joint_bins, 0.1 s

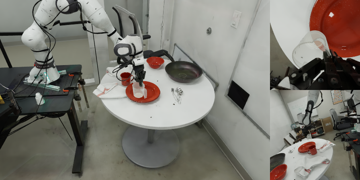R joints -4 39 -10 -105 -12 154 36, 671 -179 138, 14 -21 -97, 61 79 -9, 5. Camera 544 -1257 911, 6 80 -60, 100 -7 0

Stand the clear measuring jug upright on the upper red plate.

133 131 129 133 128 125 133 1
